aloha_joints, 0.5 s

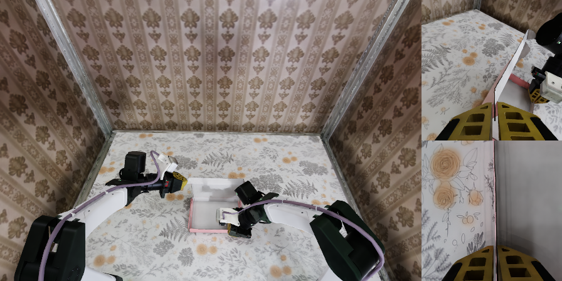R joints 36 99 50 -26 -26 -50, 225 -57 25, -6 49 -87, 100 0 -7, 1. L joints -9 86 50 -4 55 17, 340 115 176, 29 -88 -38, -85 -42 31, 0. Camera -81 7 856, 67 2 -74, 3 -100 0
[-0.150, 1.508, 0.868, -0.074, 0.963, 0.291, 0.00, 0.620, 1.723, 0.874, -0.450, -0.456, -0.881, 0.01]

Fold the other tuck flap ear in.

[-0.405, 1.295, 0.605, 0.297, 0.250, 0.003, 0.00, 0.621, 1.724, 0.871, -0.447, -0.465, -0.891, 0.00]
